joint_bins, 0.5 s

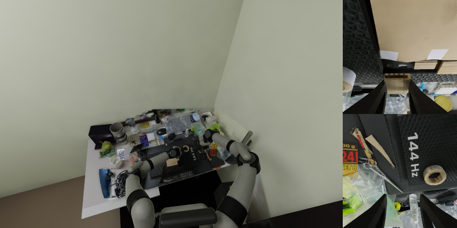R joints -85 39 -94 -76 -45 -43 -32, 468 -182 190, 18 0 -98, -1 100 0, 39. L joints -49 16 -71 -83 -70 -11 -66, 505 -14 82, 43 9 -90, -18 98 1, 26. Camera -48 43 1222, 64 -4 -77, -8 -100 -2

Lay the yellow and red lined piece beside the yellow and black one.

128 128 128 128 128 128 128 114 129 127 128 130 128 128 128 61
